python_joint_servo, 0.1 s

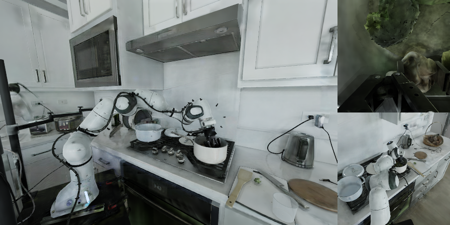R joints -6 40 -26 -73 -11 119 62, 665 -400 91, -6 -44 -90, 99 9 -11, 40. Camera 61 -819 459, 54 83 -16, 84 -55 -1
arm.servo_j([-0.100, 0.693, -0.457, -1.278, -0.190, 2.073, 1.078])
arm.gripper.move(0.040)

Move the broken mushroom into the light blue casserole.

arm.servo_j([-0.094, 0.683, -0.457, -1.270, -0.193, 2.054, 1.079])
